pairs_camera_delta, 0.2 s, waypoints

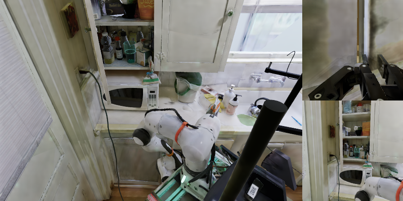R 184 541 1472, 23 4 97, -2 100 -3, 22. Camera 940, 0 -78 -62

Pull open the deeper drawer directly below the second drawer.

position x=+2 y=+29 z=-26 rotation rx=-6.0 ry=+2.1 rz=+0.0 grip=+1
